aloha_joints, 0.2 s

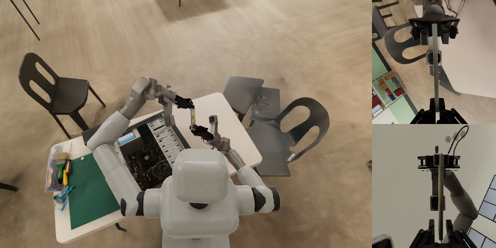R joints 15 19 -31 -80 100 50 61, 383 -2 309, 7 67 74, 17 72 -67, 19. L joints -91 35 74 -78 2 -53 -57, 487 1 339, 10 -69 -71, 18 72 -67, 6. Camera -161 30 1217, 53 0 -85, -3 -100 -2
[-1.586, 0.616, 1.295, -1.364, 0.035, -0.919, -0.996, 0.08, 0.260, 0.339, -0.541, -1.395, 1.740, 0.876, 1.067, 0.28]

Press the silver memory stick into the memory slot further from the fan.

[-1.586, 0.616, 1.295, -1.364, 0.035, -0.919, -0.997, 0.00, 0.260, 0.340, -0.541, -1.395, 1.740, 0.878, 1.067, 0.31]
